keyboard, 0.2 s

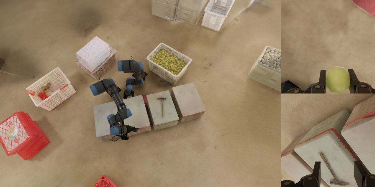R -165 1665 448, 54 80 27, -81 41 41, 43. L -372 2107 990, -36 93 -5, 17 2 -99, 29. Camera 2165, -6 89 45, 100 7 0

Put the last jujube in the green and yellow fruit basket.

R> x1 L> d27 r22 w1 i2 q5 l2 x29
